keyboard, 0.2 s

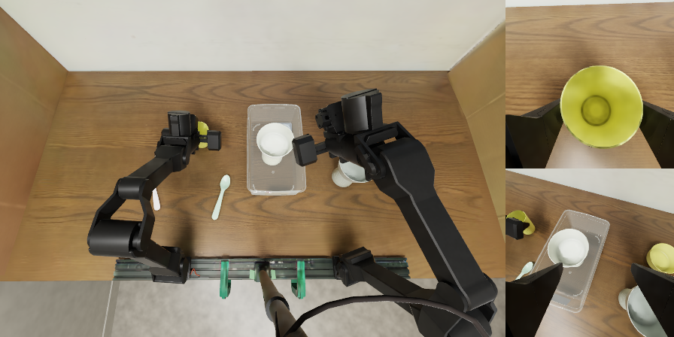R 169 514 260, -19 79 58, 95 -1 33, 85. L -188 720 371, 5 75 66, 100 -1 -7, 69. Camera 788, 0 95 32, 100 0 0

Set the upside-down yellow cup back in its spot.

R> a5 r4 w1 k1 e2 j3 L> d1 r18 x9
